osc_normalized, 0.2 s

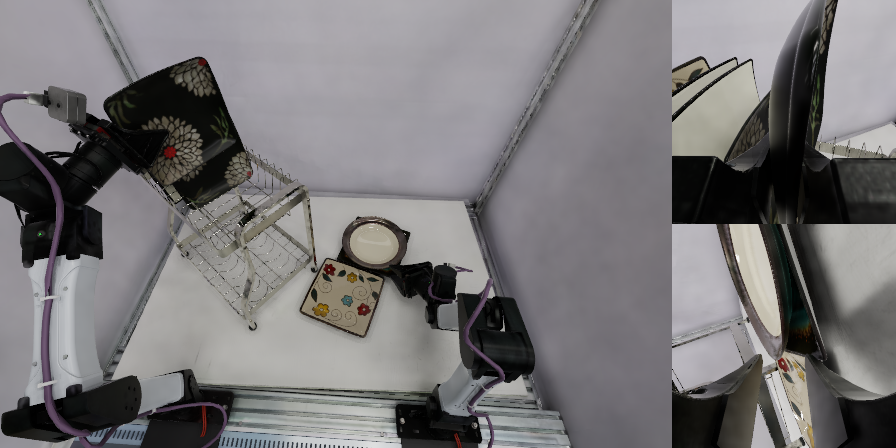R 392 -222 57, 82 39 -43, -39 -17 -90, 36. L 362 304 558, 89 -39 24, -41 -91 2, 15. Camera -99 -57 874, 64 3 -77, 6 -100 1

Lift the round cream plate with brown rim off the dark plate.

[0.000, 0.003, 0.003, 0.003, -0.001, 0.002, 0.20, -0.002, 0.005, 0.003, 0.000, 0.000, 0.000, 1.00]
